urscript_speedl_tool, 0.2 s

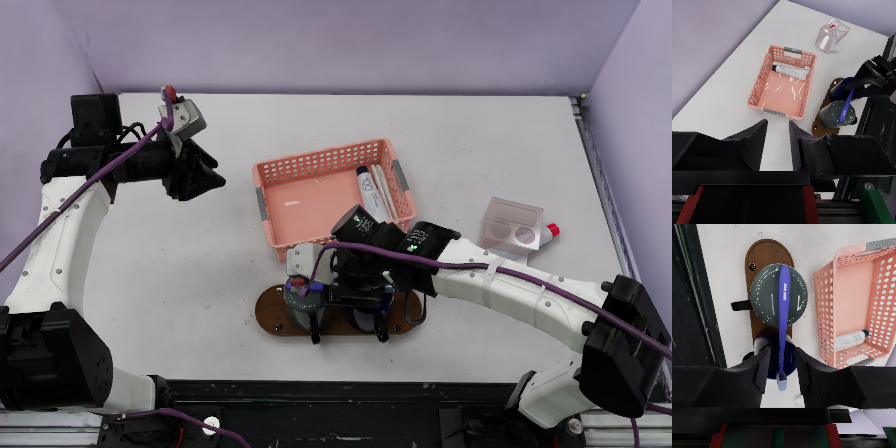R 16 814 373, -49 85 21, -1 -25 97, 41. L -203 687 518, 80 41 43, 47 0 -88, 33. Camera 952, -1 86 52, 100 1 0

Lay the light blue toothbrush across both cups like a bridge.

speedl(in_tool([0.007, 0.002, -0.013, 0.00, 0.00, 0.00]), a=5) # right
rq_move(131) # right
speedl(in_tool([0.000, 0.000, 0.000, 0.00, 0.00, 0.00]), a=5) # left
rq_move(155) # left
